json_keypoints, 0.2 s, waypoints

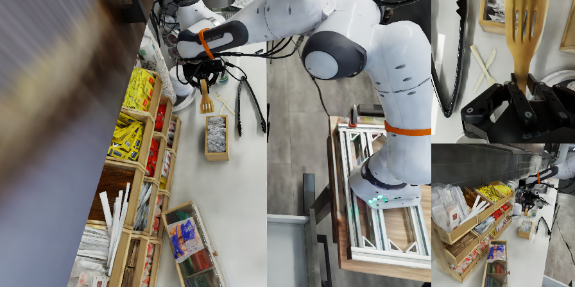R 627 -294 113, -2 21 -98, 97 25 3, 25. Camera 393 352 932, 17 -44 -88, -98 -14 -12
{"arm": {"points": [629.5, -318.6, 230.7, 605.3, -299.1, 112.7, 648.7, -288.0, 114.1]}}

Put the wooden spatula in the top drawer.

{"arm": {"points": [623.0, -314.6, 246.3, 610.1, -299.2, 127.5, 629.7, -294.7, 127.7]}}
